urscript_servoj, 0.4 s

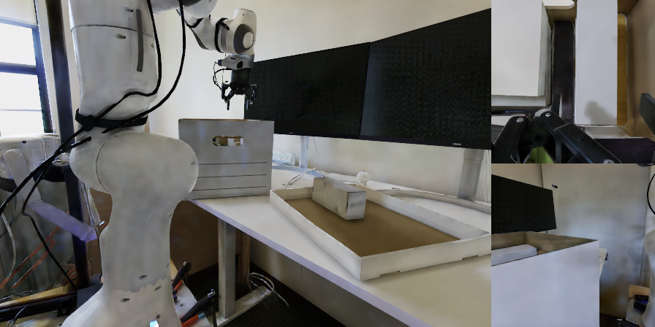R joints 25 -2 13 -101 15 119 145, 473 436 307, 13 38 -92, 94 -34 0, 78. Camera -53 -432 267, 54 82 -19, 84 -54 1
servoj([0.4407, -0.0402, 0.2274, -1.7628, 0.2617, 2.0769, 2.5234])
rq_move(29)

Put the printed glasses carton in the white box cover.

servoj([0.4413, -0.0303, 0.2283, -1.7535, 0.2618, 2.0991, 2.5404])
rq_move(28)
